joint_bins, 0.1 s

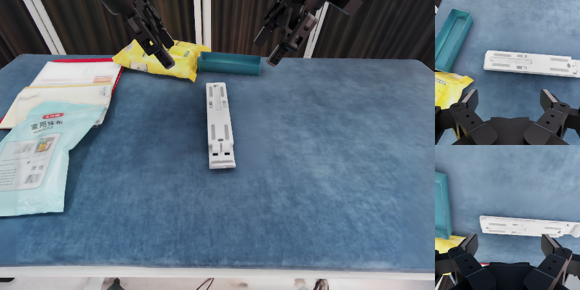R joints 12 20 -10 -119 43 127 10, 557 -126 129, -8 49 -87, -99 -15 0, 85. L joints -21 15 9 -128 -54 141 68, 541 70 129, 7 -49 -87, -99 -15 1, 85. Camera 82 -28 340, 69 0 -72, 1 -100 1

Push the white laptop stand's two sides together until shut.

127 128 129 128 128 128 128 255 127 128 129 128 128 128 128 254
